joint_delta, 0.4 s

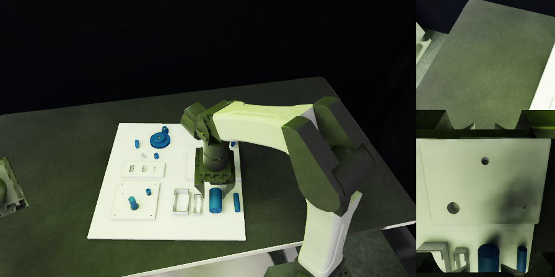R joints 29 103 69 -53 2 40, 251 -88 42, 8 0 -100, -20 -98 -1, 46. L joints 19 57 51 -44 0 1, 236 330 157, 61 20 -76, 31 -95 0, 29. Camera -115 1 703, 64 -13 -76, -19 -98 0

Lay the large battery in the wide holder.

R500506487506500500500 L500500500500500500501
